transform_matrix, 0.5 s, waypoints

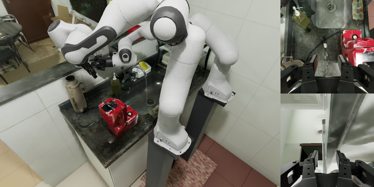R 701 299 300, 63 77 -4, -3 -3 -100, 36. L 445 430 416, 0 -34 -94, -100 0 0, 40. Camera -295 760 1007, 52 -49 -70, -69 -72 0
right matrix: 0.774 -0.027 0.632 0.701 -0.633 -0.031 0.773 0.299 -0.001 -0.999 -0.041 0.300; gripper: 0.036
left matrix: 0.001 -1.000 -0.004 0.445 -0.940 0.000 -0.343 0.430 0.343 0.004 -0.939 0.416; gripper: 0.040

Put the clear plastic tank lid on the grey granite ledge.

right matrix: 0.780 -0.025 0.625 0.637 -0.625 -0.024 0.780 0.245 -0.005 -0.999 -0.035 0.321
left matrix: 0.001 -1.000 -0.003 0.445 -0.940 0.001 -0.341 0.430 0.341 0.003 -0.940 0.416
